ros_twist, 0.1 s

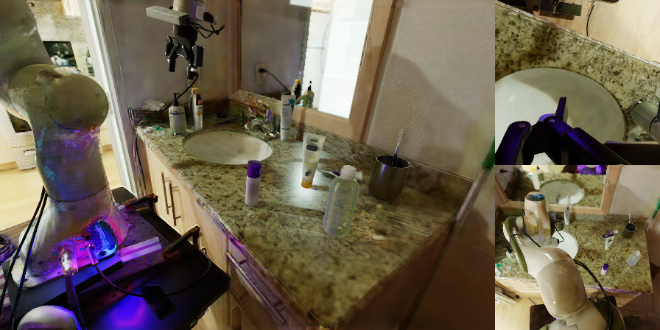R 388 169 280, -15 16 -97, -12 98 18, 88. Camera -90 -573 384, 66 60 -45, 68 -73 2

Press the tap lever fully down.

twist: {linear: {x: 0.277, y: -0.049, z: -0.059}, angular: {x: -0.17, y: -0.47, z: -0.32}}
gripper: {position: 0.073}
